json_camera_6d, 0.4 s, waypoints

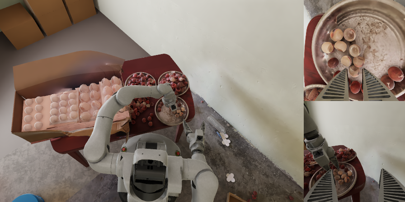R 276 138 1228, 8 -63 77, 100 9 -2, 119. L 150 33 1477, 16 28 95, -92 40 3, 37. Camera 1328, 2 -50 -87
{"right": {"position": [0.276, 0.138, 1.228], "rotation": [0.056, -0.767, -0.639, 0.995, 0.093, -0.024], "gripper": 0.119}, "left": {"position": [0.150, 0.033, 1.477], "rotation": [0.365, 0.874, -0.322, -0.918, 0.396, 0.032], "gripper": 0.037}}

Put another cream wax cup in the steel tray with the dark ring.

{"right": {"position": [0.276, 0.138, 1.228], "rotation": [0.056, -0.767, -0.639, 0.995, 0.093, -0.024], "gripper": 0.119}, "left": {"position": [0.129, 0.012, 1.446], "rotation": [0.571, 0.772, -0.280, -0.816, 0.571, -0.090], "gripper": 0.036}}
